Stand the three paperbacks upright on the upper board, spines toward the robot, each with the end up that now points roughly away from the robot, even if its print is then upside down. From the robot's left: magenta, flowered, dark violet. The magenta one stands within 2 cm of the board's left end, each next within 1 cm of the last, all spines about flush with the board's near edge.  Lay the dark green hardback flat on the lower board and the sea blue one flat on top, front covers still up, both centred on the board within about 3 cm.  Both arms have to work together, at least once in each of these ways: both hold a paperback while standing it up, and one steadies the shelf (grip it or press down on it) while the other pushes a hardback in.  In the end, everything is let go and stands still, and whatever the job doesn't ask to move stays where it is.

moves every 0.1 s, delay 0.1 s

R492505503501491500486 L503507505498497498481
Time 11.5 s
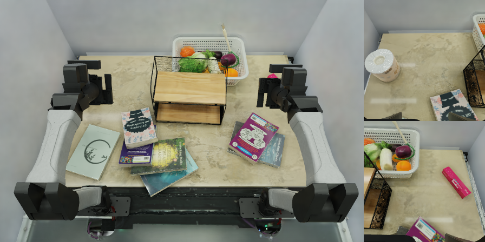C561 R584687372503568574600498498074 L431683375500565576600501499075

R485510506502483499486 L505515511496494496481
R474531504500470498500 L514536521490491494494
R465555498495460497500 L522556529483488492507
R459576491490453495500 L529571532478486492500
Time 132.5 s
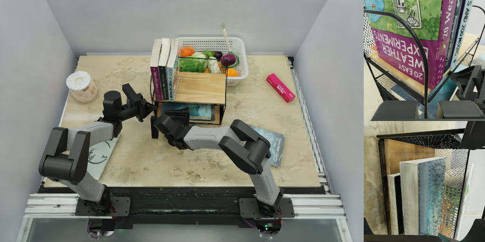C561 R511725382503550587501413550051 L477714382580525555557498418010

R503499480499501499500 L501498497501501500531
R504497470499501497500 L501502497500501500509
R503488463499501497500 L496505491498501500500
R502482460 L490506485497502500500
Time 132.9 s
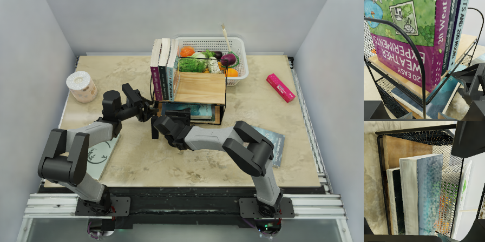C561 R512720377505549587501413549051 L477713382581524554556500417041

R500481462 L477502477497502500500
R498481466498499501500 L467497473
R493486475499498503500 L469492478501500499500
R488489482500498505500 L476490485503500499500
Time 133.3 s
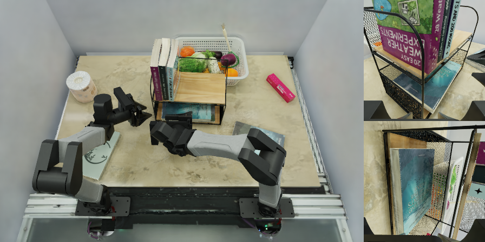C561 R513709367506549587500413549051 L467711375580526555557498418041

R489497489499498503500 L488497490
R492506492498498501500 L495503493
R493511493497498500500 L499507495
R493512493497497499500 L499508496
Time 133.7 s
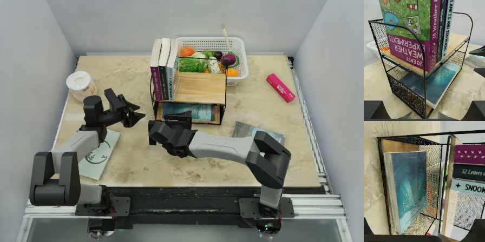C561 R512706366505547588503412547051 L464709374580523555556501417041

R493512494497497499500 L498508497
R493512494497497499500 L498508497
R494512494497497499500 L499506498
R495511496497498499500 L500505499
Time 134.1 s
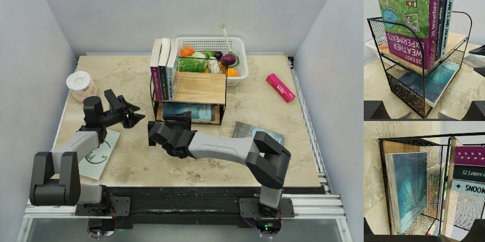C561 R511706365504547588503412547051 L464709373581524554556500417041

R497511498498499499500 L500503499
R499510499 L500503500
R499510499 L500502500
R499509499 L499502500
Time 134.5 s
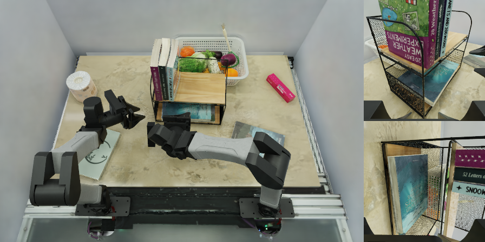C561 R511706365503548588503412548051 L464710373581524554556500417041

R500508499 L500502500
R501505500 L500502500
R501502500 L500502500
R501502500
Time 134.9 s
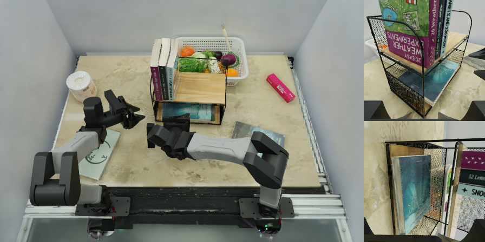C561 R510708365503549587502413549051 L464710373580524554556500417041

R502502500
R502502500
R502501500
R502502500
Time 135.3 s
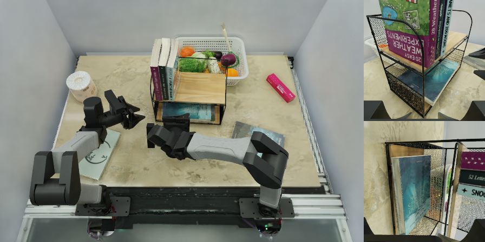C561 R510708365503549587503413549051 L464710373580524554556499417041

R502502500
R502502500
hold
hold
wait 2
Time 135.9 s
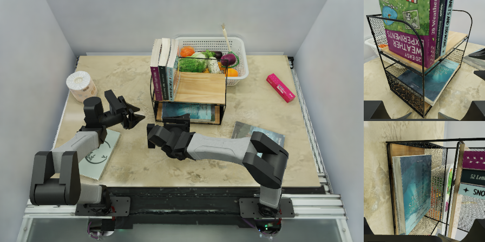C561 R510708365503549587502413549051 L464710373580524554556499417041

hold
hold
hold
hold
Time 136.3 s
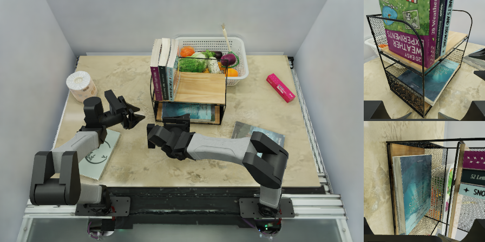C561 R510708365503549587502413549051 L464710373580524554556499417041

hold
hold
hold
hold
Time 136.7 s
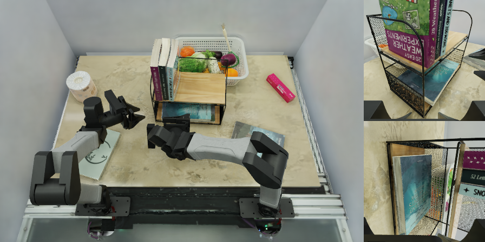C561 R510708365503549587502413549051 L464710373580524554556499417041

hold
hold
hold
hold
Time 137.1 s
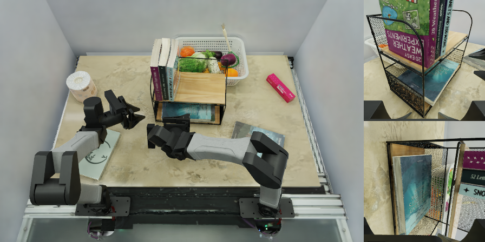C561 R510708365503549587502413549051 L464710373580524554556499417041

done
